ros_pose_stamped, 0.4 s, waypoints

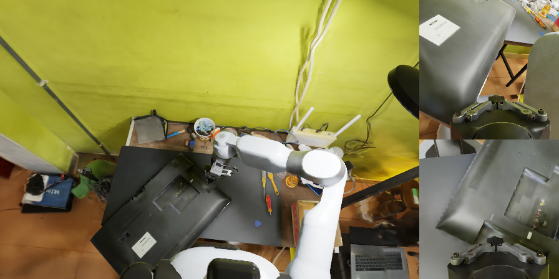R 394 67 88, -24 20 -95, 20 97 15, 0. L -61 234 53, 58 -50 -64, -28 -86 42, 0. Camera 75 47 1252, 42 3 -91, 9 -100 1
right_pose: {position: {x: 0.3936, y: 0.0670, z: 0.0877}, orientation: {x: -0.091, y: -0.983, z: -0.088, w: 0.132}}
right_gripper: {position: 0.0000}
left_pose: {position: {x: -0.0612, y: 0.2337, z: 0.0526}, orientation: {x: 0.904, y: -0.058, z: 0.338, w: 0.255}}
left_gripper: {position: 0.0000}

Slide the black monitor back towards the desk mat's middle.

right_pose: {position: {x: 0.3935, y: 0.0698, z: 0.0740}, orientation: {x: -0.090, y: -0.983, z: -0.088, w: 0.133}}
left_pose: {position: {x: -0.0625, y: 0.2330, z: 0.0243}, orientation: {x: 0.903, y: -0.037, z: 0.339, w: 0.261}}
